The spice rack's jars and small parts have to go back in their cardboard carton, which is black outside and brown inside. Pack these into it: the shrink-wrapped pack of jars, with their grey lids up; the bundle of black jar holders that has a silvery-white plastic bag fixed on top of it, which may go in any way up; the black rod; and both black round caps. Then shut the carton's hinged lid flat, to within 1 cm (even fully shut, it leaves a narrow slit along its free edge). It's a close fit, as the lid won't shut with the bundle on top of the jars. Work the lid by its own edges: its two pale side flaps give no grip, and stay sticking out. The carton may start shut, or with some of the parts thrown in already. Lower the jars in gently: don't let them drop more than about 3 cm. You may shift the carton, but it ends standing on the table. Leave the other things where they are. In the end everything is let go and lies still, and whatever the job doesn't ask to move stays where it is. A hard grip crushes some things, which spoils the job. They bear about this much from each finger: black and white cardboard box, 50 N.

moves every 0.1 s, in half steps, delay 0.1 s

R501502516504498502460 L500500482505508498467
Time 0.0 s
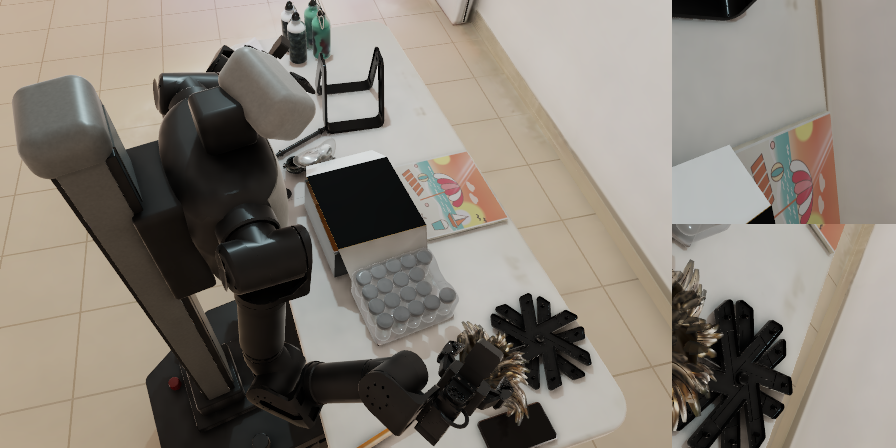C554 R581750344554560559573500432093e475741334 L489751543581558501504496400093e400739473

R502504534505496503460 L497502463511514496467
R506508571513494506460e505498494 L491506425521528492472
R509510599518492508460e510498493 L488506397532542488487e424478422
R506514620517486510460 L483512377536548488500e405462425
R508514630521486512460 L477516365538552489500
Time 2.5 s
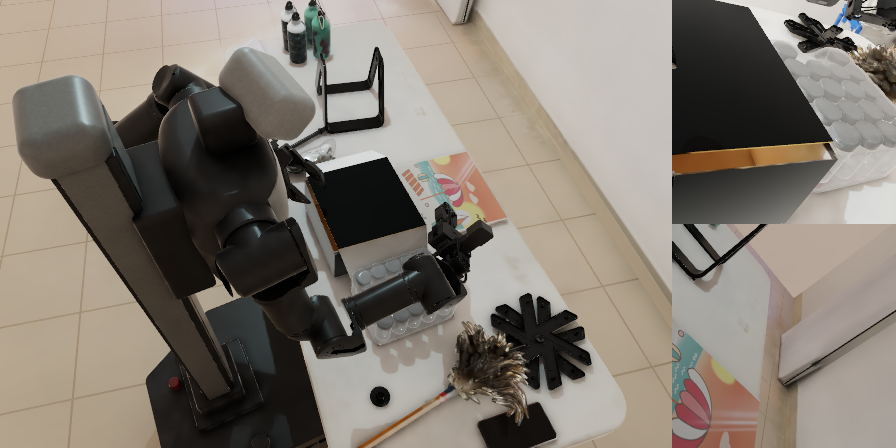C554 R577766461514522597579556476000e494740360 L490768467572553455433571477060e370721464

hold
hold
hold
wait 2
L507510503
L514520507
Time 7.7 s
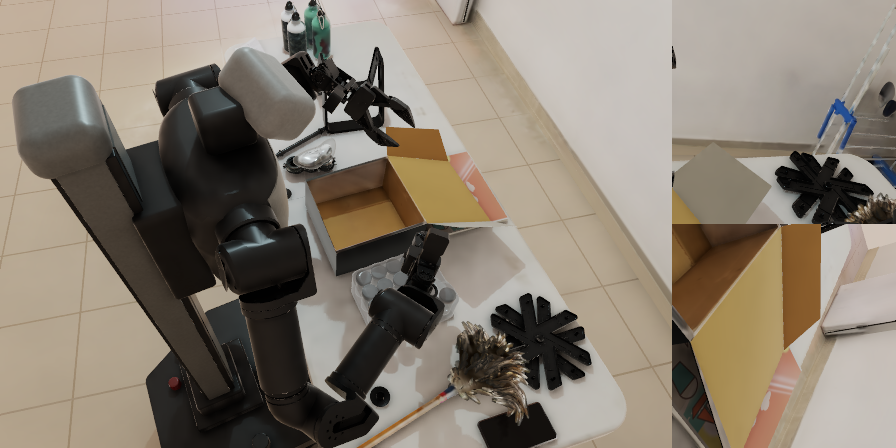C554 R561765434524541588593516467000e492728311 L547718475580543458446582481060e419732497

hold
hold
R500502482495496497540 L496514489501498507460
R497502468486492496540 L490530478501496516460
R497504435472482489540 L481562447502496534460
R496502414464472483540 L476584429502492547467
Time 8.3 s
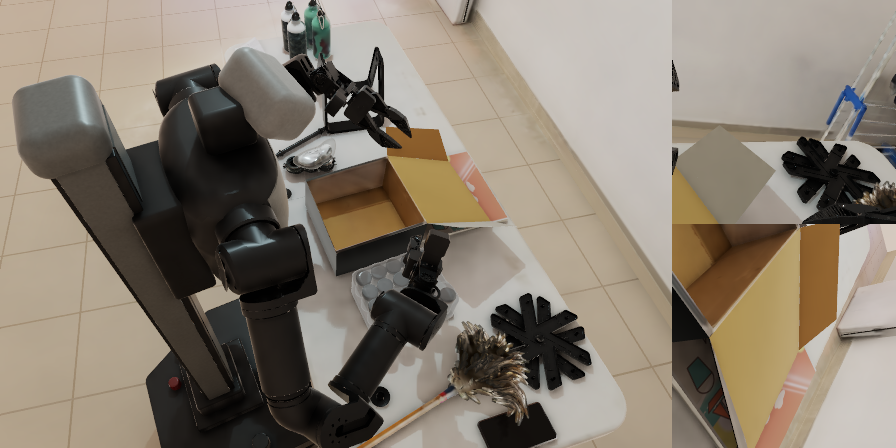C554 R560766429520547586595512471031e494724307 L545724473577551461439576479027e421733496

R505500390456468477540 L472592409501492555479
R501502381451464477540 L469598401500492557491
R499502376449462476531e536390446 L469602397499492559500
R495506374448462478518e527390455 L469606397501492560500e604486485
R493516384448464478508 L480604402502492556500e607478484
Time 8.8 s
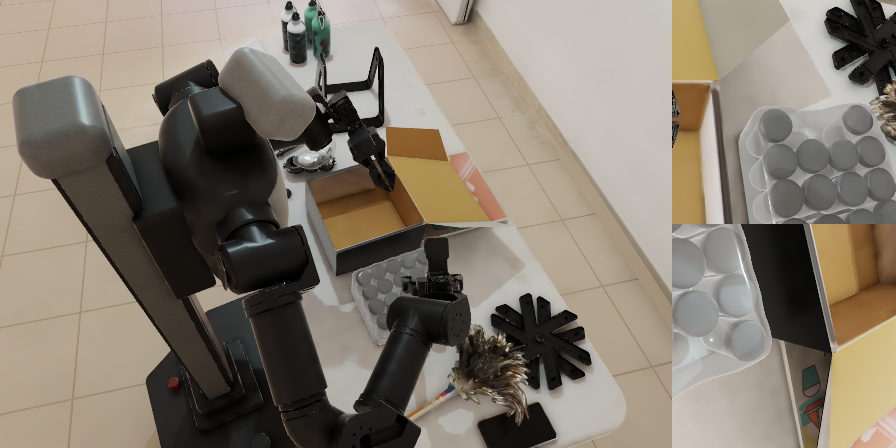C554 R559767400508576564599487503087e505700293 L537750453545584468412536470000e437735490

R491526392448462478500 L486604412504494553500
R483544437458468485500 L498590424504496539500
R482556476468476489500 L508574440505496527500
R481542511484486492500 L510550460503498517500e548482483
R487526518493492497500 L508532473501498512500e537480497
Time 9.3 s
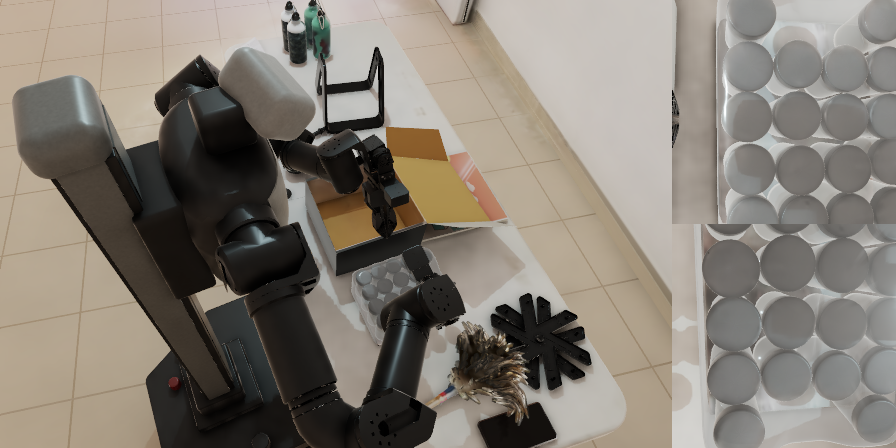C554 R557777382509594532591479536093e510690291 L535773432512595470407501465000e458731483

R495512511 L509512495
R499504506 L503504499
hold
hold
hold
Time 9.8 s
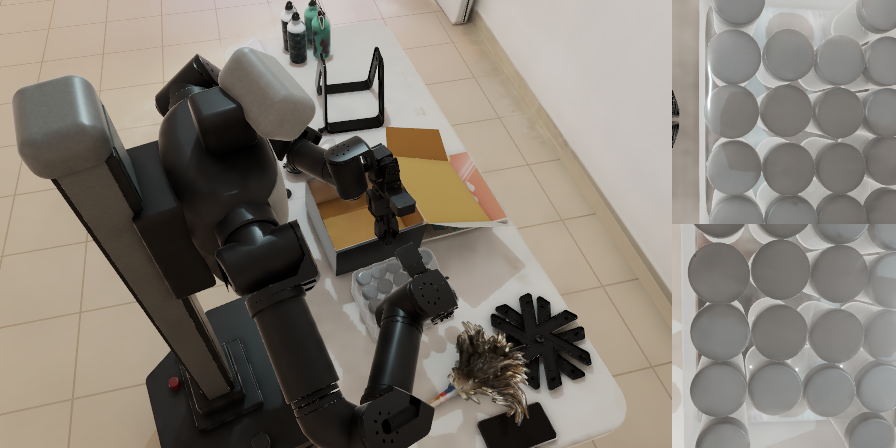C554 R556778383509595531590479538093e510695293 L536775432511595472407500464000e462729482

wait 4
R501518498 L500516500502500501500
R504534497 L499532497505500503500
R501556498 L496556494507500503500
R499572497 L497568492507500503500e501502494
R496572500 L493568492e497502501
R496564500 L498558499
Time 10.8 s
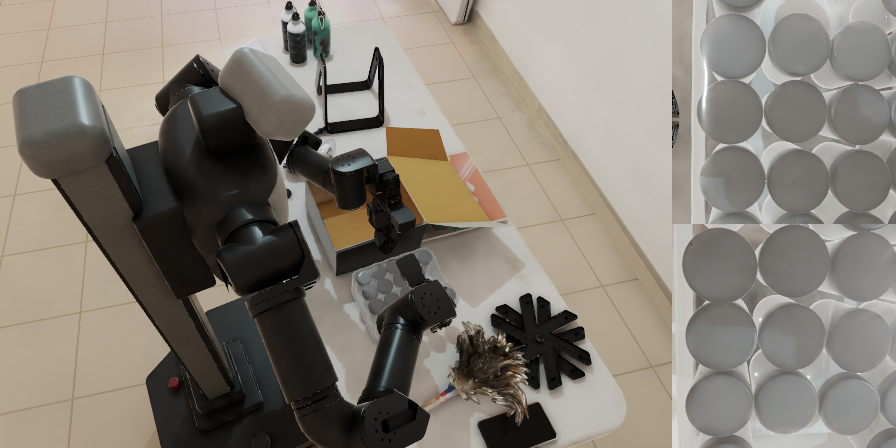C554 R558790383509594532590478538093e509700295 L536786431510597476407500463000e462730480

R494540508 L501538494
R494520513500498500500 L501520485
R493506519 L508504479
R491502520 L507500477e515492496
R491498520 L506498478e516490499
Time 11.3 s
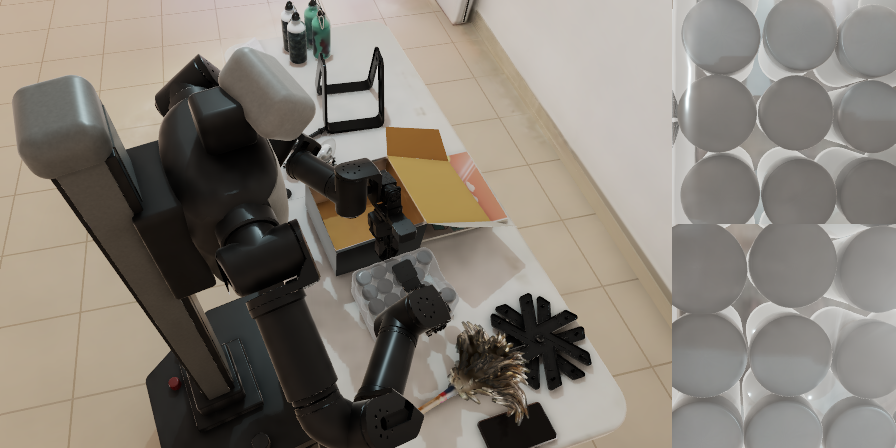C554 R557798385509595531590479538093e508706298 L537793430509597477407500462000e462731478

R484496525 L507496477
R482496525504494502500 L506494478
R482496525505494503500 L503494479
R479496526505494503500 L501492478496504498500
R479496526505494503500 L501492478496504498500
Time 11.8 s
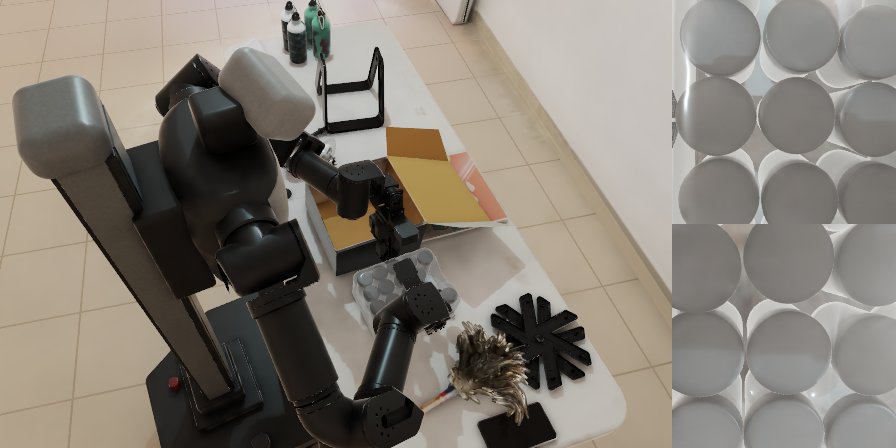C554 R558798384511595529590478538093e509707299 L538794429509597478408500461000e464729478

R479496526505494503500 L501492478496504498500
R479496526507494503500 L501492478496504498500
R479496526507496503500 L501492478496504498500
R477496525505496504500 L501492478496504498500
R477496525505494504500 L501492478496504498500
R479496526505494503500 L501492478496504498500
R479496526505494503500 L501492478496506498500
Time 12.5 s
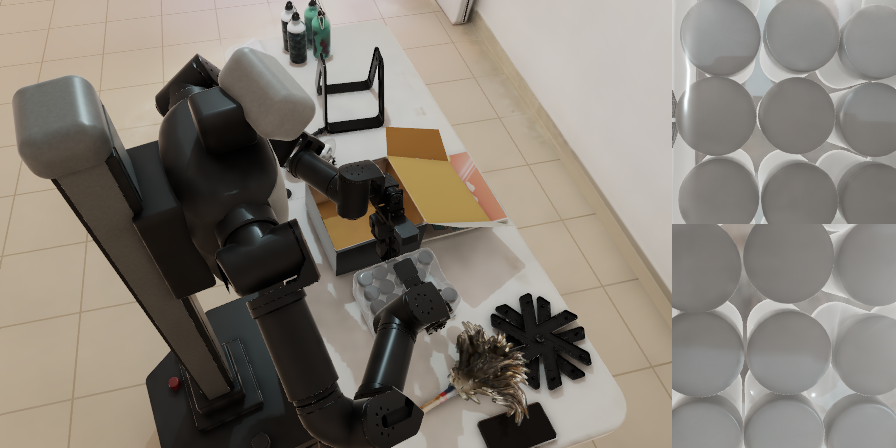C554 R558798384511595529590478538093e509707299 L538794429509597478408500461000e464729478

R477496525507494503500 L501492478496506498500
R477482527506494505500 L500480476496504498500
R476470528505494504500 L501468474496504498500
R480442528505494503500 L505440476494506495500
R485420528508494502500 L506418478490508493500
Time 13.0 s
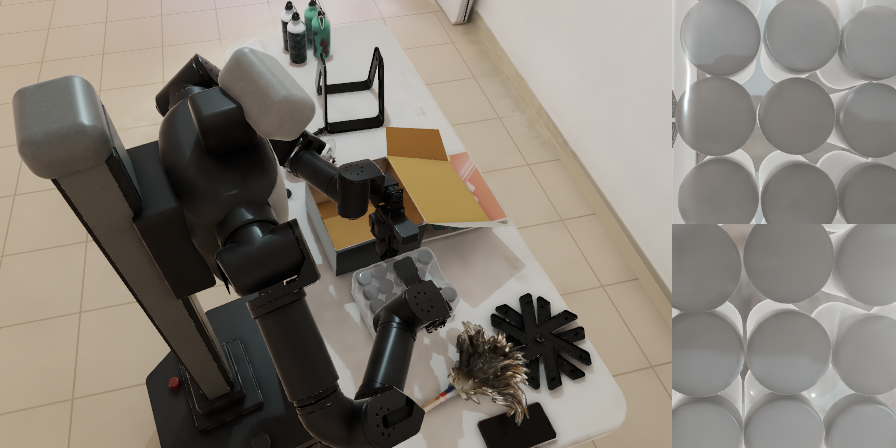C554 R557795384510596528590480538093e509706299 L537791429508597478408499461000e465728479

R485408528508494502500 L508406479488508492500
R485406526506494501500 L506402478488508492500e528462535
R485406526506494501500 L505402480488510492500e529456538
R485406526507492499500 L503402484490514493500
R483410527506492501500 L500406487489516495500
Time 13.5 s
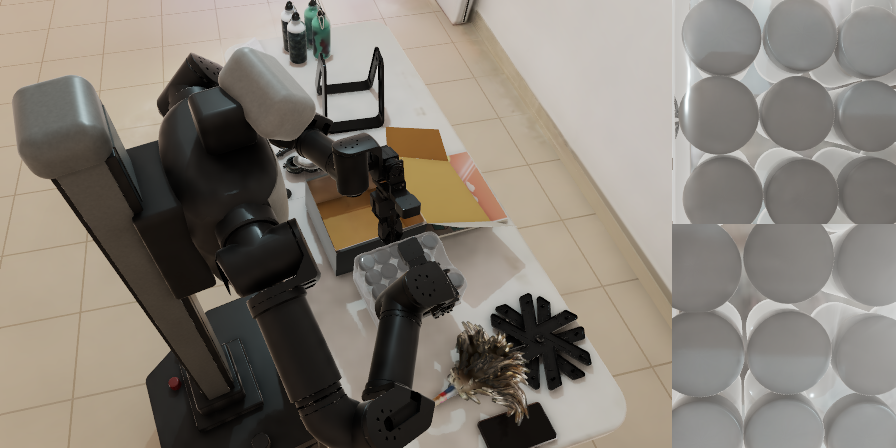C554 R558775384510595528591480537093e512698296 L538771429510595471407499464000e469721488

R482412529506494501500e505490498 L500408491489516495500
R474426552511494501500e508518515 L492424512492514494500
R466444572513492501500 L484438530494512495500e490460559
R457468586514492504500 L474464545497508496500e478462565
R457480592514492502500 L475474553
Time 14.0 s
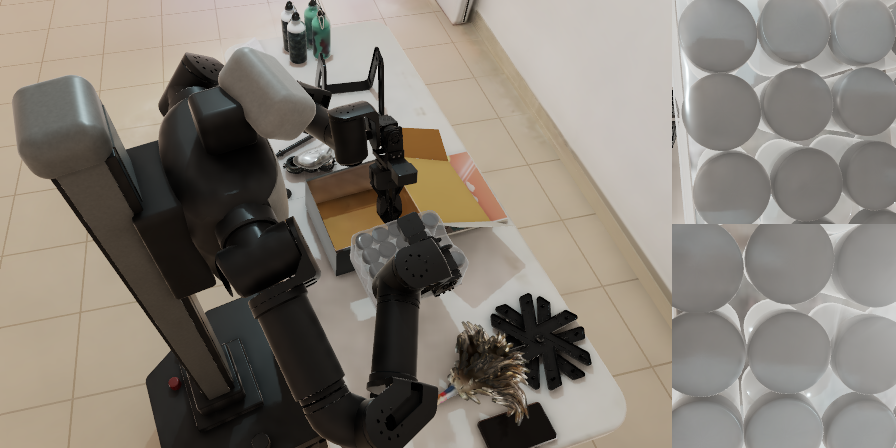C554 R555759391509595531591480537093e515698298 L535755436509593464404499472000e468713498

R452490592514490504500 L470488550501504498500
R450492592514490504500 L468492549
R451492590513492506500 L468494549500502500500e456480548
R449492589513490506500 L467494551e456474548
R453490591512490503500 L469490552503504499500
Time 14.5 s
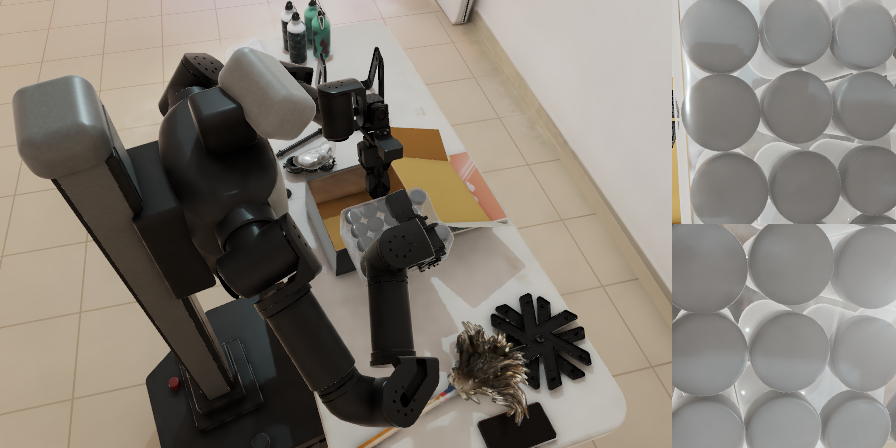C554 R547759409505592539591480536093e520709311 L528754454510594467405499470000e457708511

R454492589512492503500 L470492550
R452494588512492503500e507542565 L469494547502502501500
R450492587512492503500e503542565 L469494547
R451494585513492506500 L469496547502504501500e452472531
R451492585513492506500 L469496547503502499500e452468531
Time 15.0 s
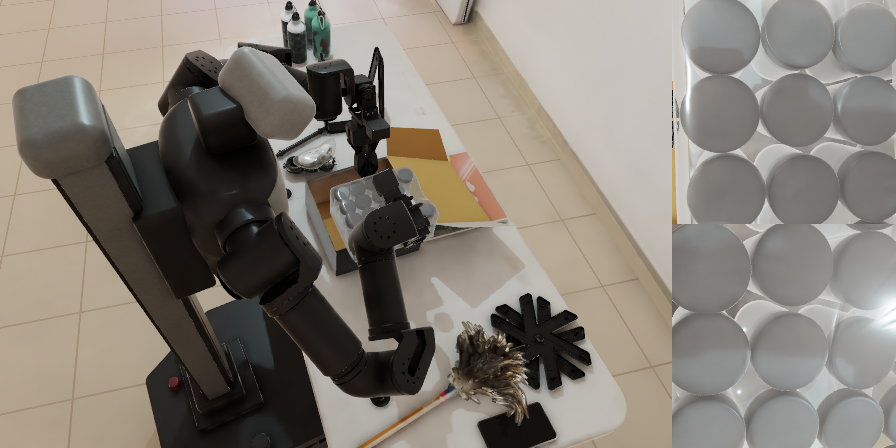C554 R540759427503589545591479535093e523717326 L521754471510595471405499467000e444703520

R454492584512492503500 L471494548504504500500
R454490584512492503500 L471494548504504500500
R452492584512492503500 L470498546502502501500
R453492582512492503500 L472498546502502501500
R459490565509494504500 L477498529
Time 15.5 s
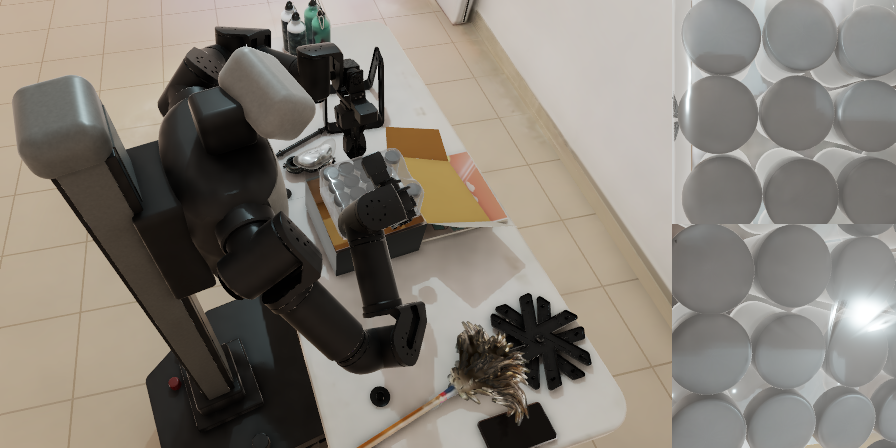C554 R533759445500585552591479535093e522723339 L514754489509597476406501465000e432696526

R465488550507494503500e480522542 L484498515500504500500
R476488533506494501500e484518525 L493498497
R480494519504494500500 L496498485
R482492514504494502500 L499498478496506500500
R482490514504494502500 L499500478496506500500
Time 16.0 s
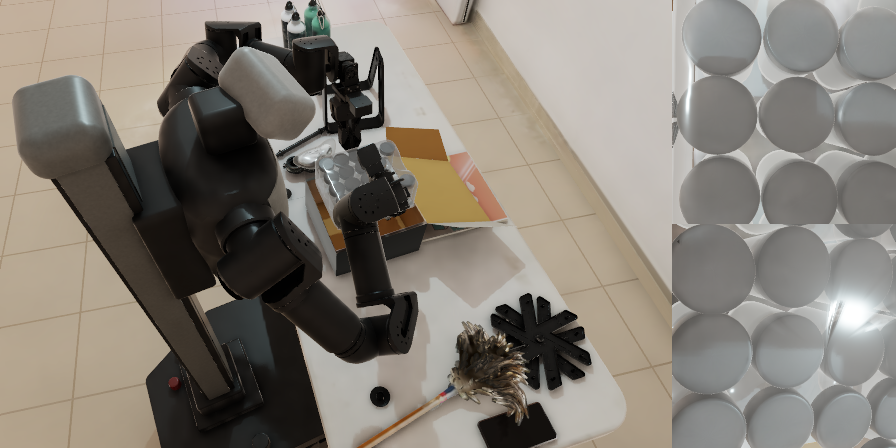C554 R530759451499584554591479535093e520726346 L511753495509597478407501464000e427693528

R483490512504494502500 L499500478496506500500
R483490512504494500500 L499498478496506500500
R483490512504494500500 L499498478496506500500
R481490511504494500500 L500498476496506500500
R483490512504494500500 L500498476496506500500
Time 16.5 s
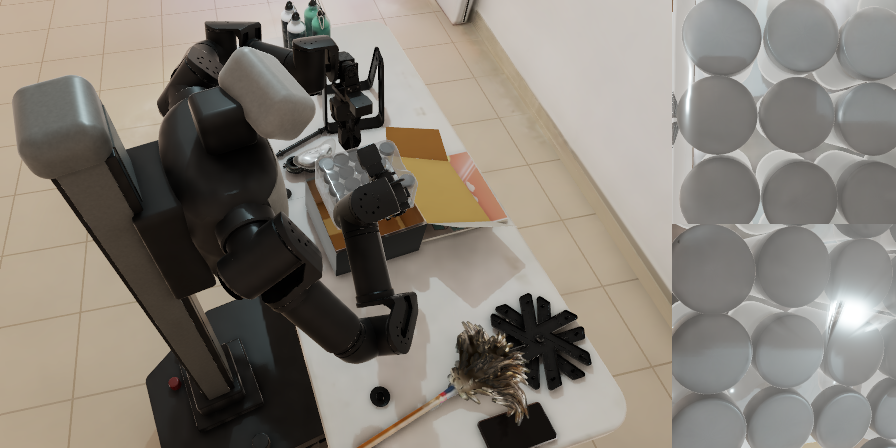C554 R530759452498584554591479535093e520726346 L511754495509597478407501464000e427693528

R483490512504494502500 L500498476496506500500
R483490512502494501500 L500498476496506498500
R483490512503494499500 L500498476496506498500
R483490512504494500500 L499498478496506500500
R481490511504494502500 L499498478496506500500
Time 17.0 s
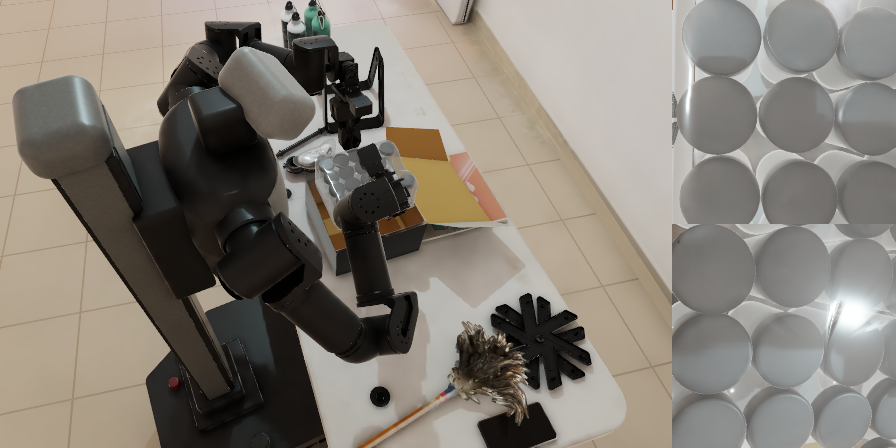C554 R530759452499584554591479535093e520726346 L511754495509597478407501464000e427693528

R481490511504494502500 L499498478496506500500
R483490512504494500500 L500496476496506498500
R483490512504494500500 L500496476496506498500
R481490511504494502500 L500498476496506500500
R481490511504494502500 L500498476496506500500
R483490512504494500500 L500498476496506500500
R483490512504494500500 L500498476496506498500
R483490512502494501500 L500498476496506498500
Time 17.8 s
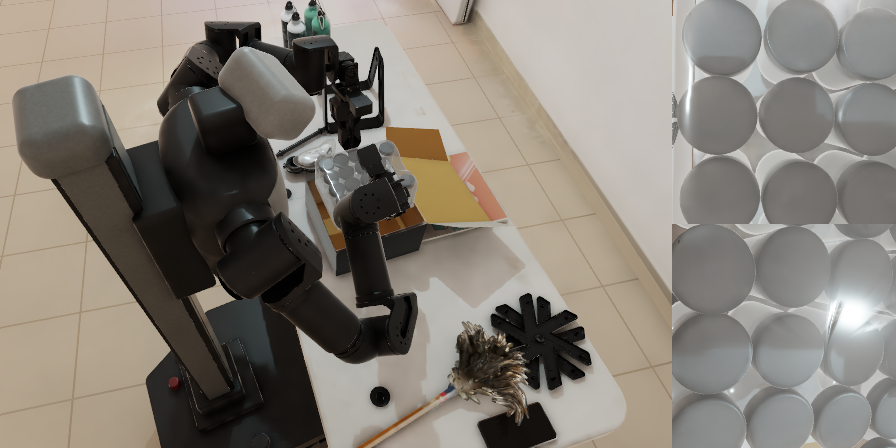C554 R530759452498584554591479535093e520727346 L511754495509597478407501463000e427693528

R481490511502494501500 L500498476496506500500
R483490512504494500500 L499496478497506501500
R483490512504494500500 L499496478497506501500
R483488512504496500500 L502498477496506498500
R483488512 L502498477496506498500
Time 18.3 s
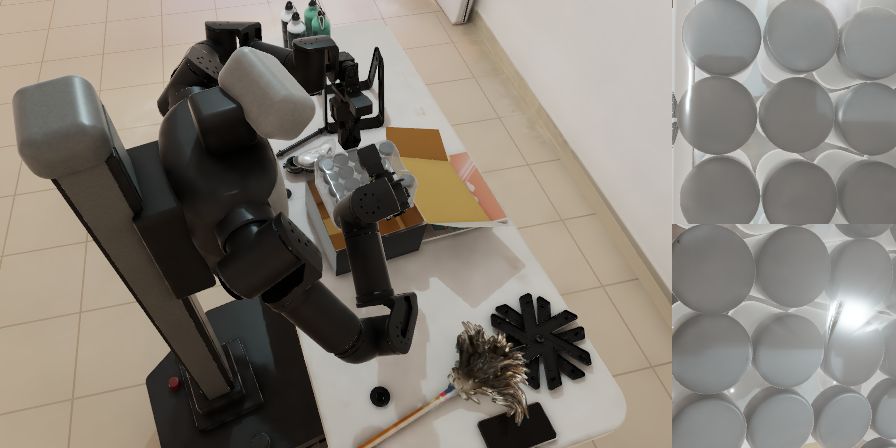C554 R530759452498584554591479535093e520727346 L511754495509597478407500463000e427693528

R483490512504494502500 L502498477496506498500
R483490512504494502500 L500498476496506498500
R483490512504494502500 L500498476496508500500
R481490511504494500500 L499496478496508500500
R483490512503494499500 L499496478496506500500
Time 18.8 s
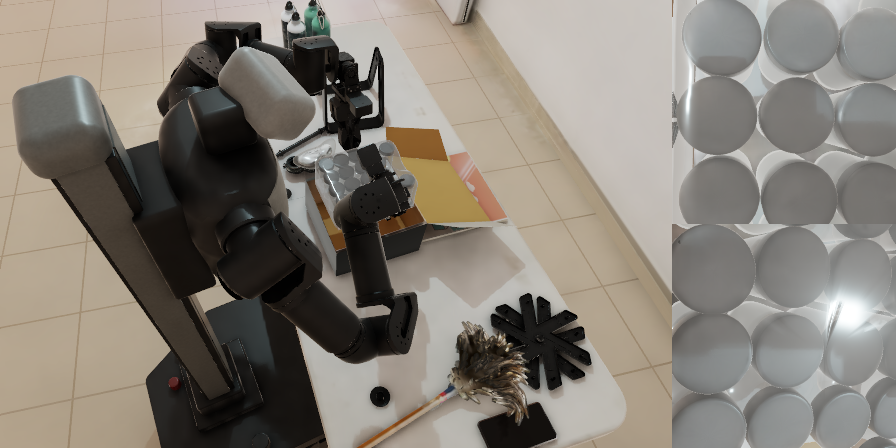C554 R530759452498584554591480535093e520726346 L511754495509597478407500464000e427693528

R483490512503494499500 L500496476496506498500
R483490512504494502500 L500498476496506498500
R483490512504494502500 L500498476496506498500
R481490511504494502500 L499498478496506500500
R481492511504494502500 L498496477496506500500
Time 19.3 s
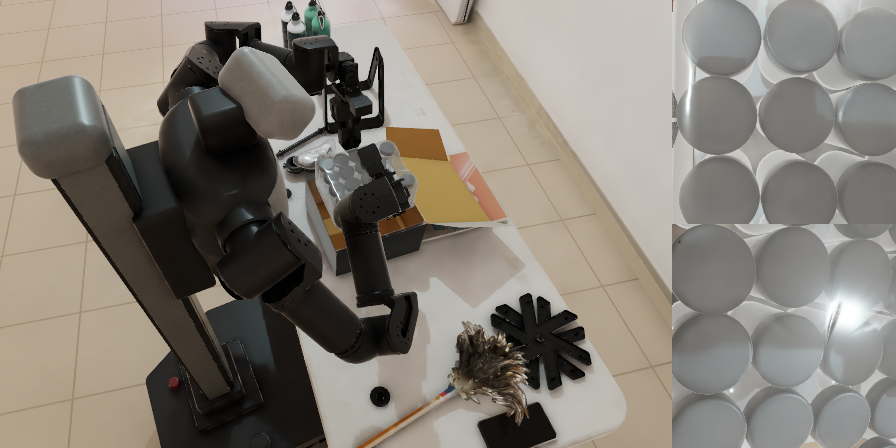C554 R530759452498584554591479535093e520726346 L511754495509597478407501464000e427693528

R481492511504494500500 L500496476496506500500
R483490512504494500500 L500498476497506501500
R483490512503494499500 L499498478497506501500
R483490512502494501500 L502498477496506498500
R483490512504494502500 L502496477496506498500
R483490512504496502500 L500496476496506498500
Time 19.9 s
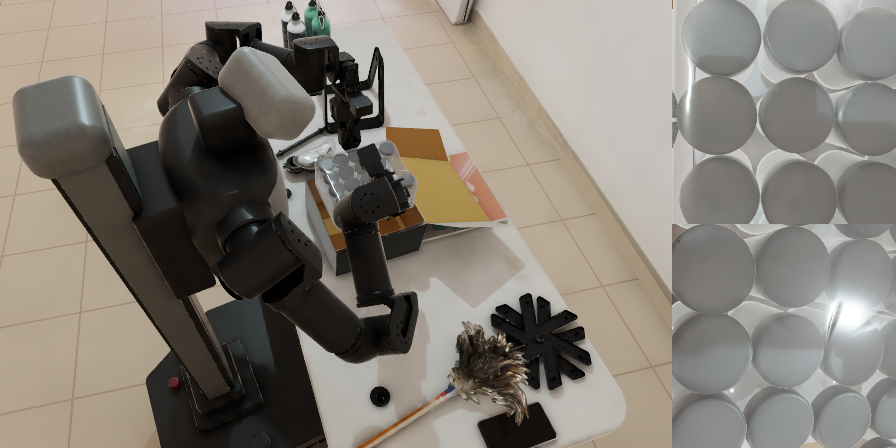C554 R530759452498584554591479535093e520726346 L511754495509597478407500463000e427693528

R483490512504494500500 L499496478496506498500
R483490512504494500500 L499498478496506500500
R481490511504494500500 L499498478496506500500
R481490511504494502500 L500498476496506500500
R483490512504494502500 L500498476496506500500
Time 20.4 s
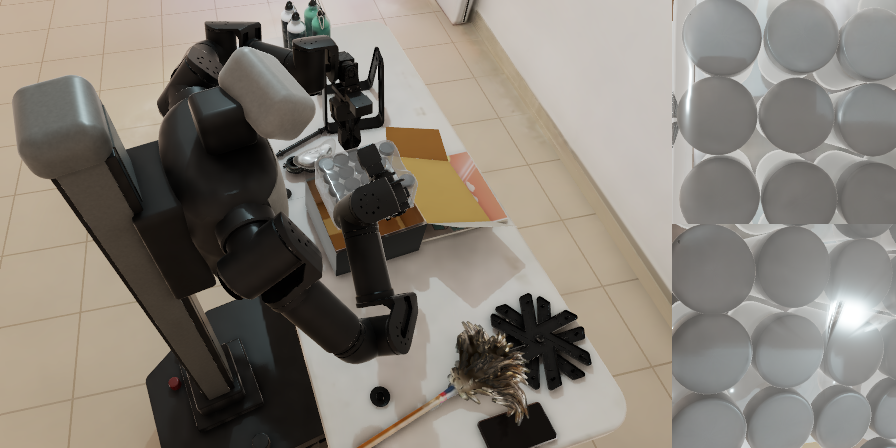C554 R530759452498584554591479535093e520727346 L511754495509597478407500463000e427693528

R483490512504494500500 L500498476496506498500
R483490512 L500498476496506498500
R481490511 L500498476496508500500
R481490511502494501500 L500498476496508500500
R481490511 L500498476496506500500
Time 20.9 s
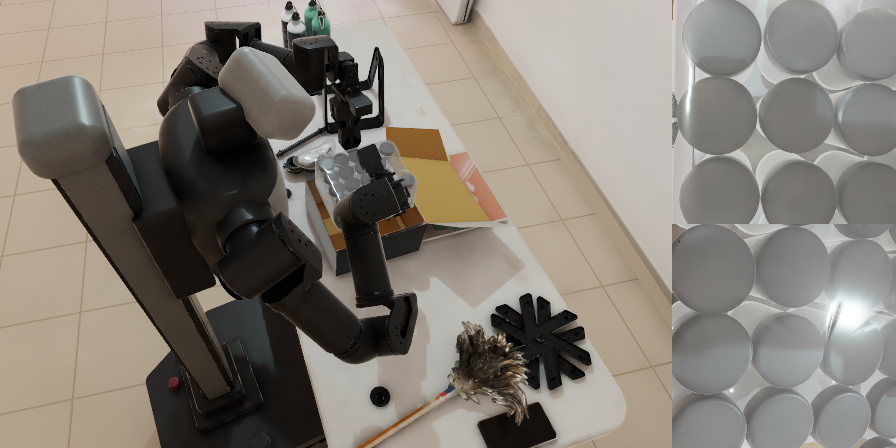C554 R530759452498584554591479535093e520727346 L511754495509597478407500464000e427693528

R483490512504494500500 L500496476496506498500
R483490512504494500500 L502496477496506498500
R483490512504494502500 L500496476496506500500
R481490511504494502500 L500498476496506500500
R483490512504494500500 L502498477496506498500
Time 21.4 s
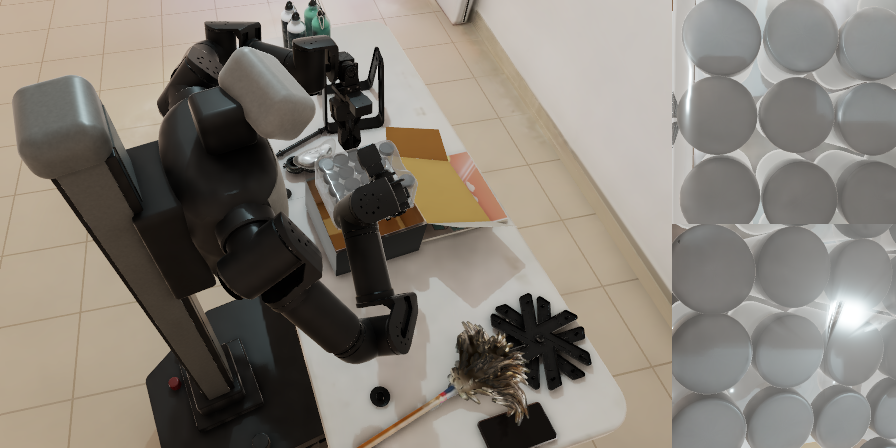C554 R530759452498584554591479535093e520727346 L511754495509597478407500464000e427693528

R483490512504494500500 L502498477496506498500
R483490512502494501500 L500498476496506500500
R481490511502494501500 L500498476496506500500
R483490512504494500500 L499498478496506498500
R483490512504496500500 L501498478496506498500
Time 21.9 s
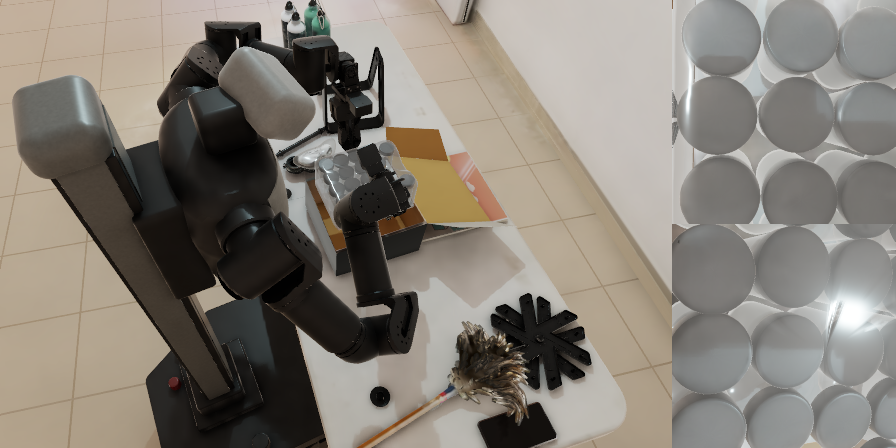C554 R530759452498584554591479535093e520726346 L511754495509597478407501464000e427693528

R481490511504494502500 L499498478497506501500
R481490511504494502500 L500496476497506501500
R485490513504494500500 L502496477496506498500
R483490512504496500500 L502496477496506498500
R483490512 L500498476496506498500
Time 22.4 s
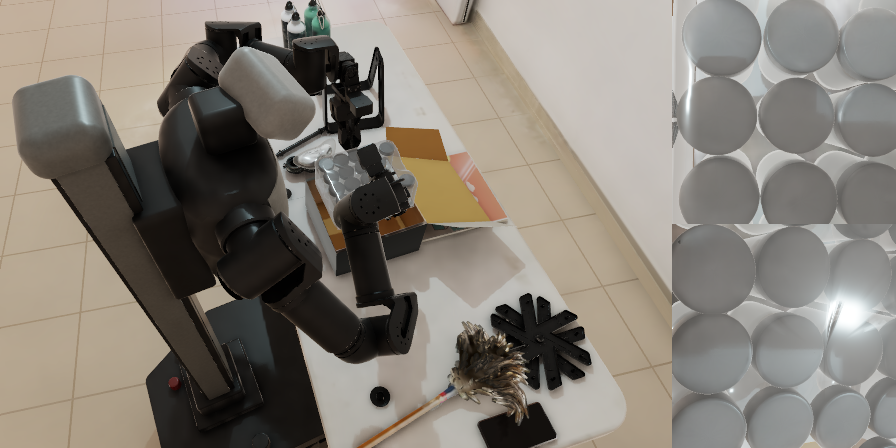C554 R530759452498584554591479535093e520726346 L511754495509597478407501463000e427693528

R483490512502494501500 L500498476496506500500
R483490512502494501500 L499498478496506500500
R483490512504494500500 L499498478496506500500
R483490512504494500500 L500498476496506498500
R483490512504494502500 L500498476496506498500
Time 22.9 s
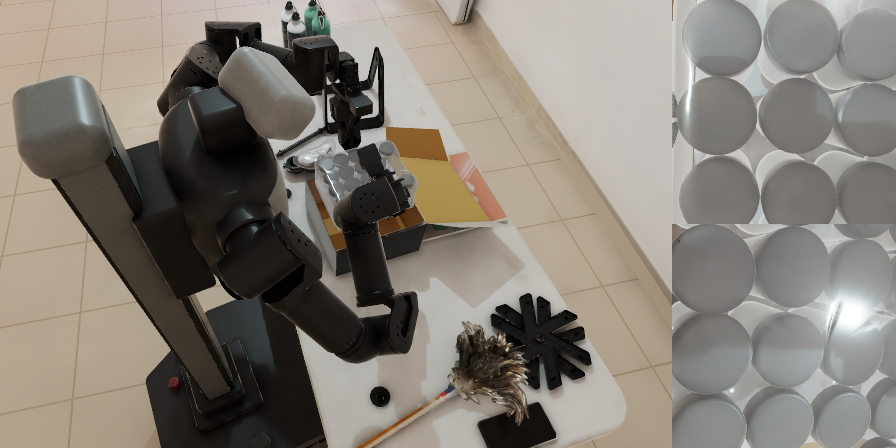C554 R530759452498584554591479535093e520726346 L511754495509597478407500463000e427693528

R483490512504494502500 L500498476496508500500
R483490512504494500500 L500496476496508500500
R483490512504494500500 L499496478496506500500
R483490512504494500500 L500498476496506498500
R483490512504494500500 L500498476496506498500
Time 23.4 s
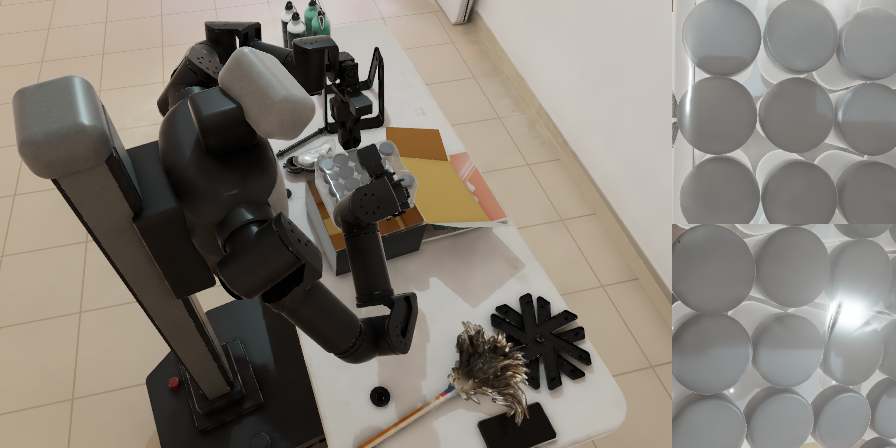C554 R530759452498584554591479535093e520727346 L511754495509597478407501464000e427693528

R481490511502494501500 L500498476496506500500
R481490511502494501500 L500496476496506500500
R483488512504494500500 L500496476496506498500
R483490512504494500500 L502496477496506498500
R483490512504494500500 L500496476496506500500
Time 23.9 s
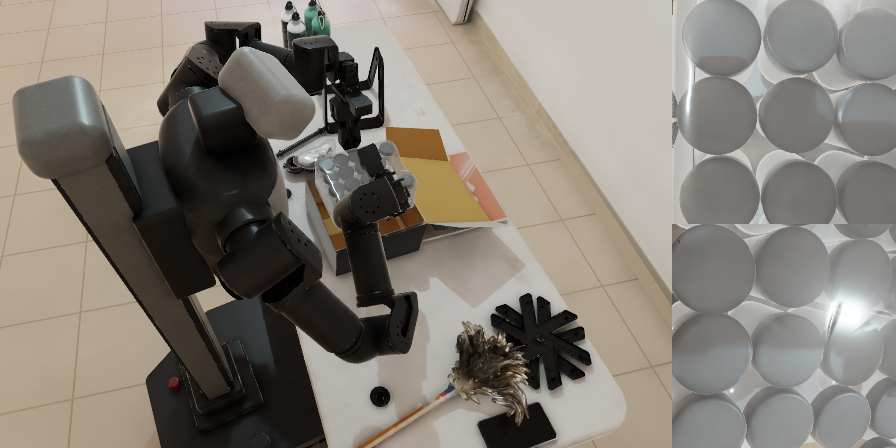C554 R530759452498584554591479535093e520726346 L511754495509597478407501464000e427693528

R483490512504494500500 L499498478496506500500
R483490512504494500500 L500498476496506500500
R483490512504494502500 L500498476496506498500
R483488512504494502500 L500498476496506498500
R481490511504494502500 L500498476497506501500
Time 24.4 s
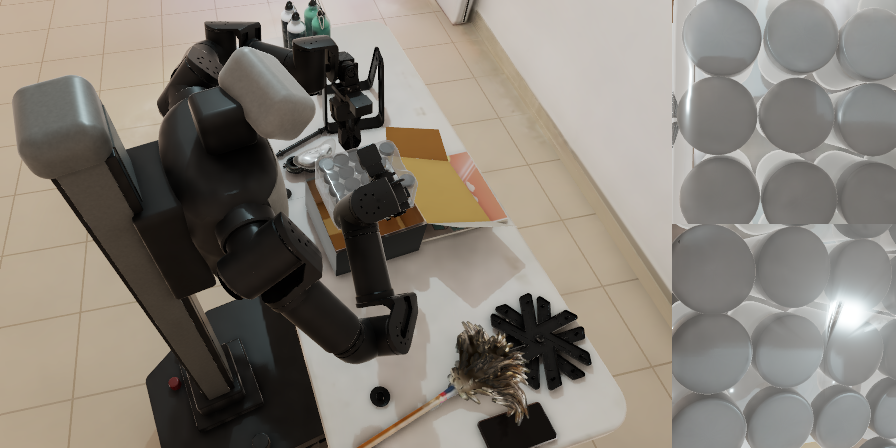C554 R530759452498584554591479535093e520727346 L511754495509597478407501463000e427693528

R481490511503494499500 L500496476497506501500
R483490512 L502496477496506498500
R483488512504494500500 L502498477496506498500
R483488512504494502500 L499498478496506498500
R483488512504494502500 L499498478496508500500
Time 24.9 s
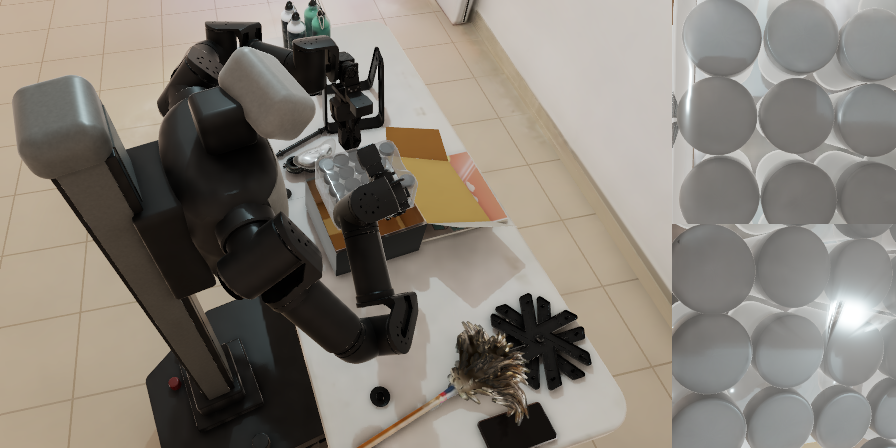C554 R530759452499584554591479535093e520726346 L511754495509597478407501463000e427693528

R483490512504494500500 L499496478496508500500
R483490512504494500500 L500496476496506498500
R483490512504496500500 L502496477496506498500
R483490512504494502500 L500498476496506500500
R483490512504494502500 L500498476496506500500
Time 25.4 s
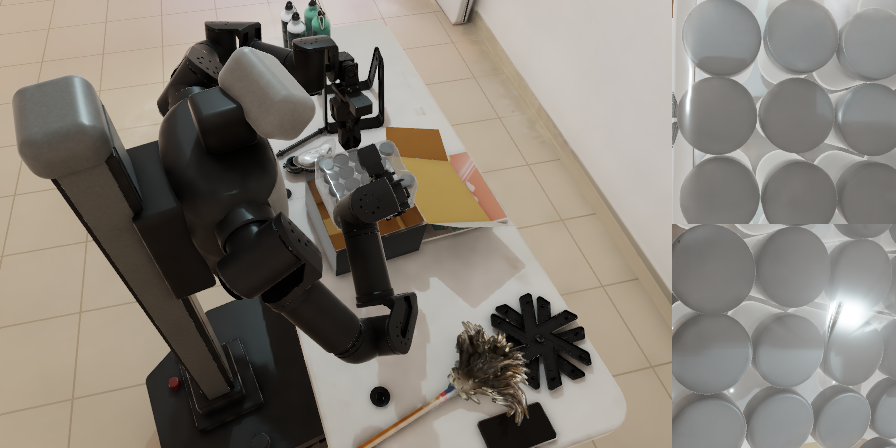C554 R530759452498584554591479535093e520727346 L511754495509597478407501464000e427693528

R483490512504494500500 L500498476496506500500
R483490512 L500498476496506498500
R483490512 L500498476496506498500
R481490511502494501500 L500498476496506500500
R481490511502494501500 L500496476496506500500
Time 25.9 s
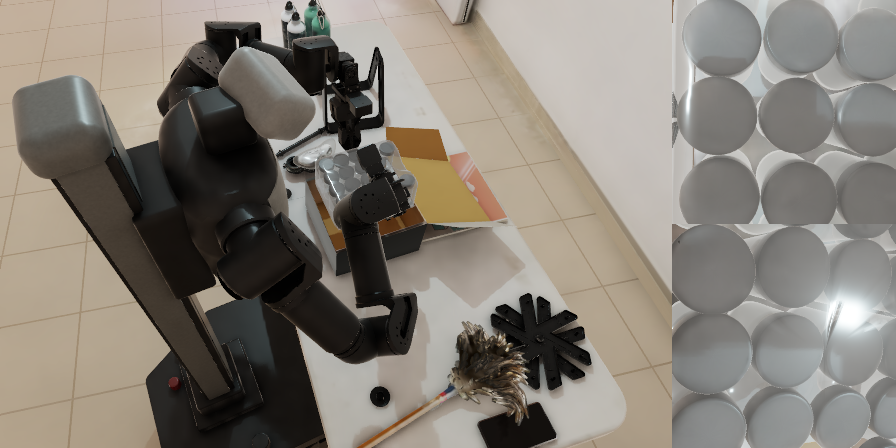C554 R530760452498584554591479535093e520727346 L511754495509597478407501464000e427693528

R483488512504494500500 L500496476496506500500
R483490512504494500500 L502496477496506498500
R483490512504494500500 L502498477496506498500
R483488512504494500500 L500498476496506500500
R483490512504494502500 L500498476496506500500
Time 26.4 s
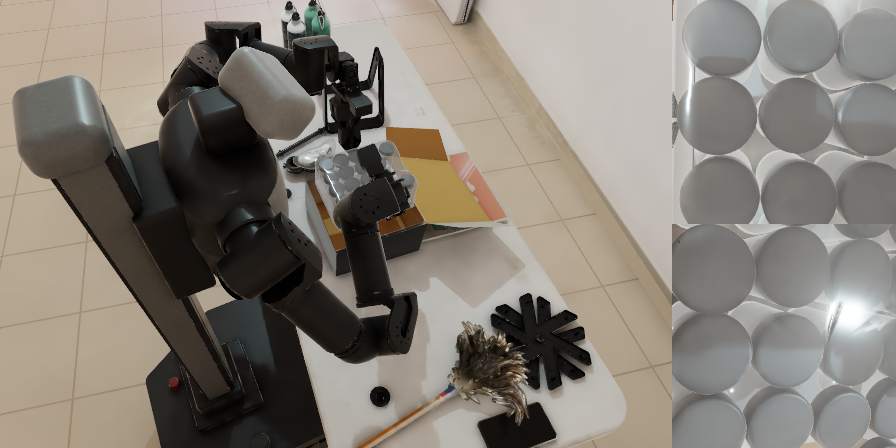C554 R530759452498584554591479535093e520727346 L511754495509597478407501464000e427694528

R483490512504494502500 L500498476496506500500
R481508511503496499500 L498514475496506498500
R480524510501496498500 L499532473496508498500
R476550509494496499500 L494556471495508502500
R477562511490498498500 L496570471496506503500
R479570512487498494500 L498578471497506501500
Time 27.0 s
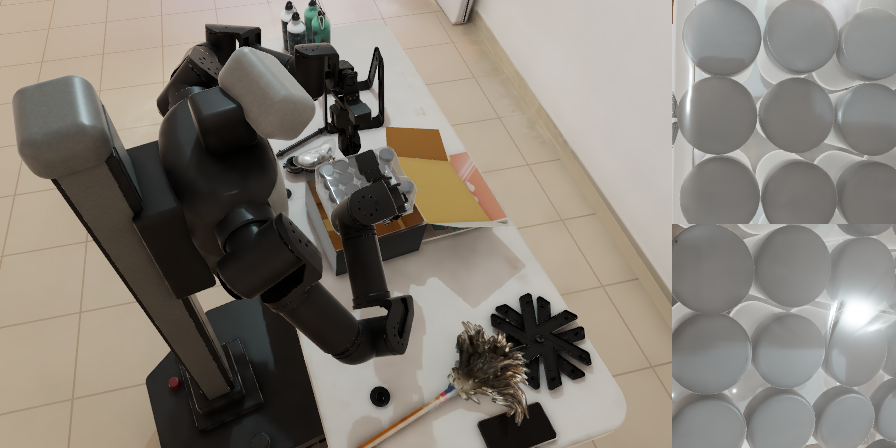C554 R530767451501586551592479534093e518728346 L511762495510597479407501464000e426696527

R479572512486498493500e476520533 L499580469496508500500
R478568514485498495500e473520538 L498578466493506501500
R476568518486498496500 L498576466493506501500
R477554516490496498500 L499560464494506499500
R476538518494496499500 L500546462494506499500
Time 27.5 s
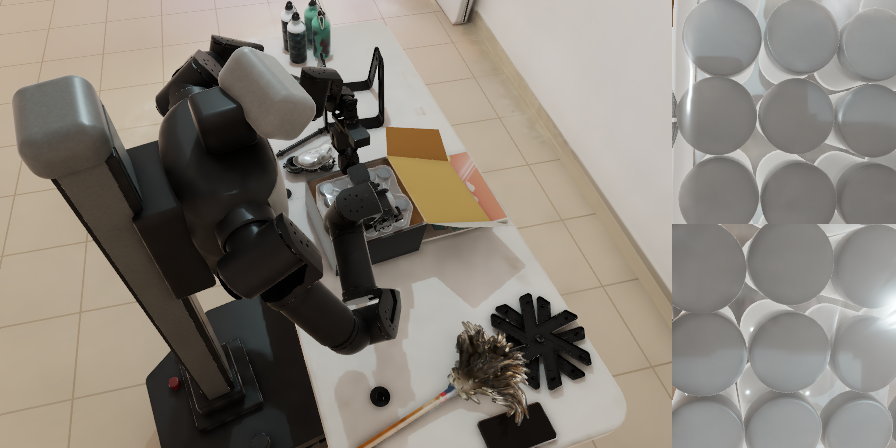C554 R530787450508593537591478534093e513732353 L511781495509597479407501464000e426702524

R480528519496496498500 L504536464494508499500
R479524521496496498500 L504534464494508499500
R479520521e475514521 L504528462494508499500e505528485
R479518521500496500500e472514518 L504524462494506499500e505526485
R478508518 L503512460492506498500
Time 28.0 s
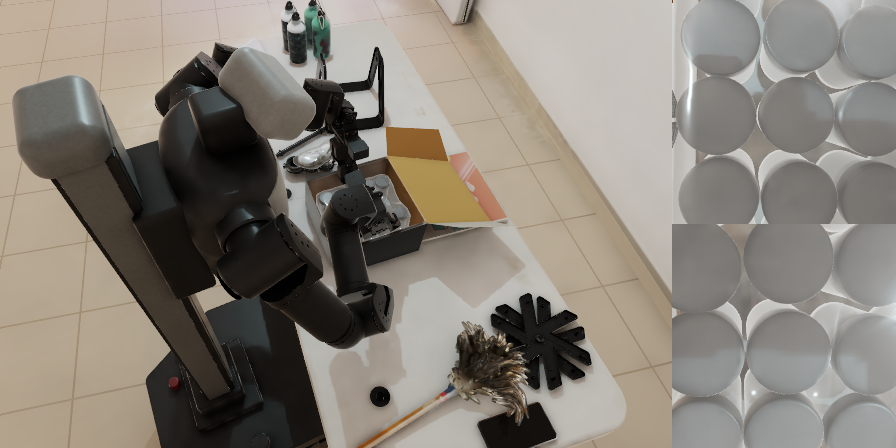C554 R530796450511595530591478535093e510733357 L511791495509598480407501464000e426706522

R477494520504494502500 L503502461492508498500
R478494518503494504500 L503498460492508498500
R478494518503494504500 L503498460492508498500
R478494518504494502500 L502498459492508498500
R478494518504494502500 L502498459492508498500
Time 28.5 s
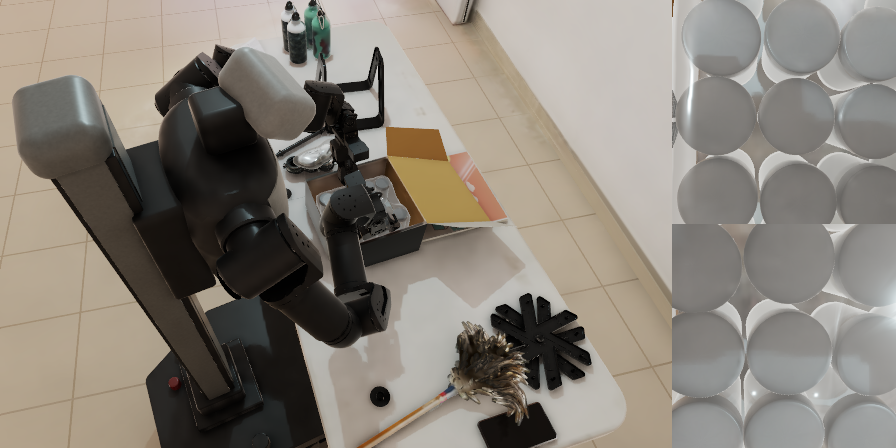C554 R530797450512595529591478534093e509734357 L511792496509598480407501464000e426707521

R478494518504494502500 L503498460492508498500
R478494518503494504500 L503496460492506498500
R482492509503494504500 L499496469492506498500
R486490498505496503500 L494494480494506499500
R488488492505496503500 L493492488494508499500
R494490489 L494492499496506500500
R499480488504500502500 L496494503498502499525
R499470488503502504500e494502484 L499498502500500500525
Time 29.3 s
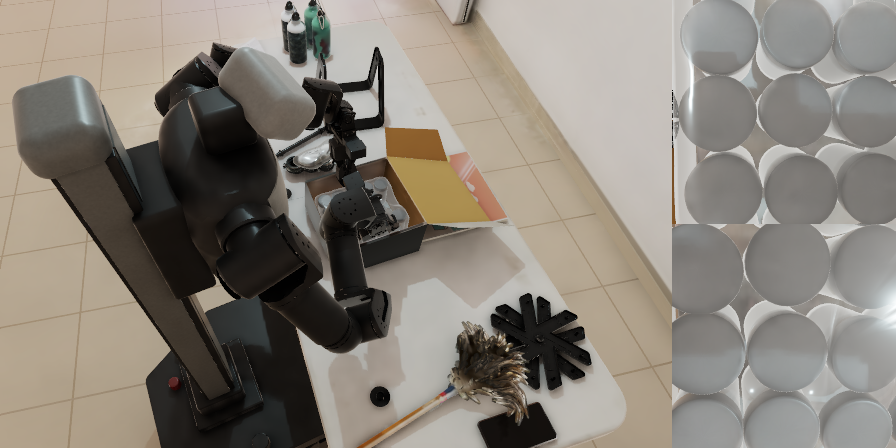C554 R529794448510594532591478536092e510734353 L510791495508597476406500467004e424706522

R506438483507500503500e503498475 L500500500500500500521
R508414479514500504500 L497502501500500500508
R520408458514502504500 L503504488
R527410442512500503500 L507504475
R529430438510500502500e504486431 L512504455
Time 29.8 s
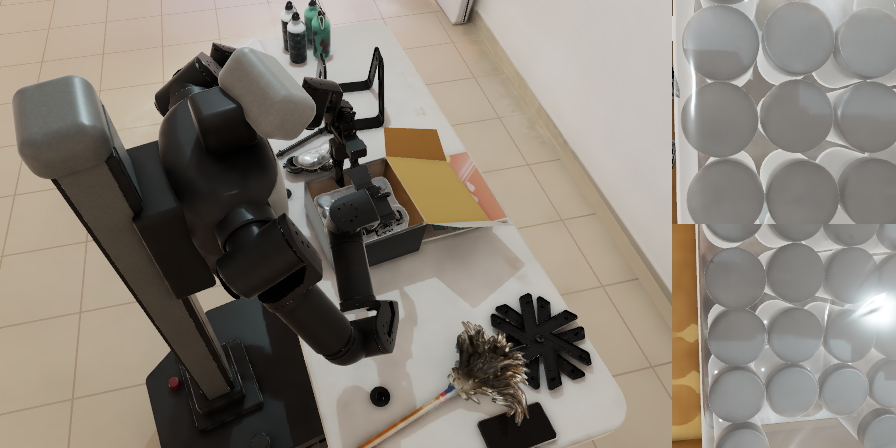C554 R530777442506592539592480534092e512732345 L510791494509597477406500466024e425707522

R524446445508500502500e493492439 L517502440
R513470458 L517502444
R511480472 L513500458498502499500
R502492486 L507498475
R501498494 L503498484
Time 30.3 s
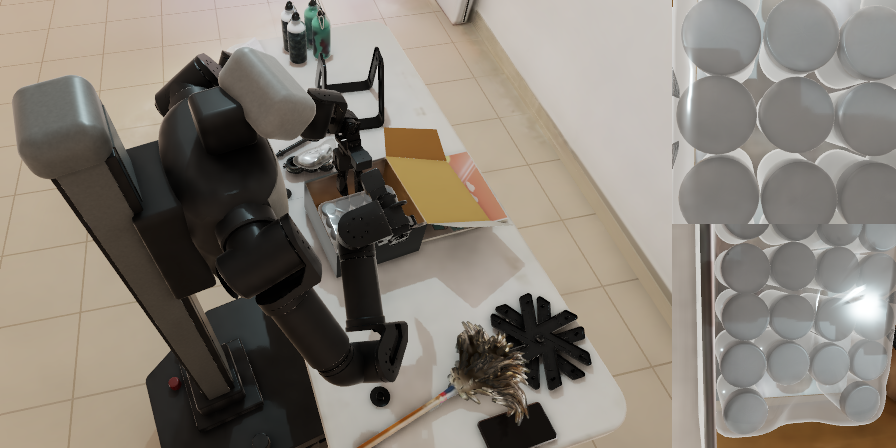C554 R535766431505590543592479533092e513729334 L513792486509597477406500465024e429710519

L503496488
L503496488
L503498488
L503498488
L502498490
L501498494
